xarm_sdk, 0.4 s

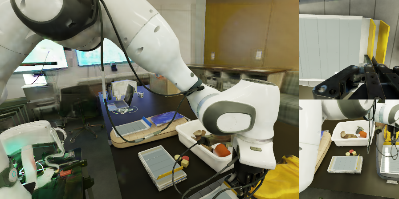R 656 -237 124, -1 0 -100, 100 -3 -1, 4. Camera 299 -452 546, 34 89 -29, 92 -38 -7
arm.set_servo_cartesian([656.0, -236.5, 123.9, -179.5, 0.2, 88.3])
arm.set_gripper_position(34)

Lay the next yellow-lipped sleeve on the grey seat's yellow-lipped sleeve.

arm.set_servo_cartesian([675.0, -236.7, 105.4, -179.6, 0.3, 87.9])
arm.set_gripper_position(0)
